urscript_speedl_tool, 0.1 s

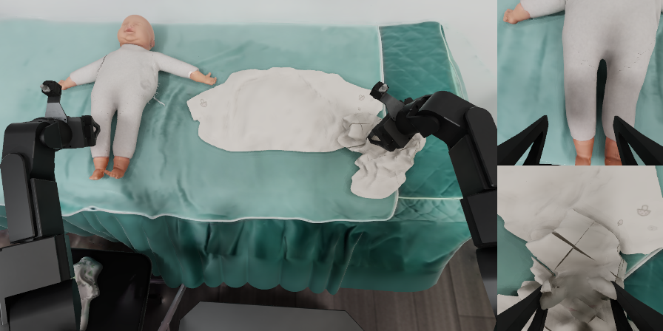R 279 675 383, -31 90 30, 69 0 73, 60. L -426 628 382, 0 81 59, 100 0 1, 67. Camera 738, -5 91 41, 100 5 0

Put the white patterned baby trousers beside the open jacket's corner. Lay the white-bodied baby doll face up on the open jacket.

speedl(in_tool([-0.003, -0.003, 0.001, 0.00, 0.00, 0.00]), a=5) # right
rq_move(206) # right
speedl(in_tool([0.000, 0.000, 0.000, 0.00, 0.00, 0.00]), a=5) # left
rq_move(83) # left
